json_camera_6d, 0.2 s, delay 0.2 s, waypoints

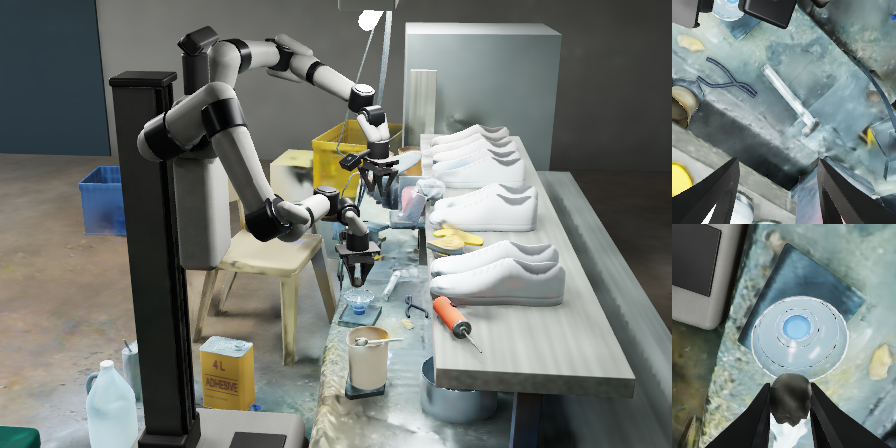R 54 143 1978, 0 94 34, 97 -9 23, 24. L 108 -89 2052, 0 94 35, -57 -28 77, 48. Camera 928, 0 -94 -34
{"right": {"position": [0.054, 0.143, 1.978], "rotation": [-0.247, -0.332, 0.910, 0.969, -0.086, 0.232], "gripper": 0.024}, "left": {"position": [0.108, -0.089, 2.052], "rotation": [-0.822, 0.203, -0.532, -0.569, -0.285, 0.771], "gripper": 0.048}}

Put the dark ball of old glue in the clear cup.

{"right": {"position": [0.057, 0.141, 1.992], "rotation": [-0.240, -0.336, 0.911, 0.971, -0.080, 0.227], "gripper": 0.008}, "left": {"position": [0.109, -0.089, 2.052], "rotation": [-0.825, 0.200, -0.529, -0.565, -0.284, 0.775], "gripper": 0.050}}
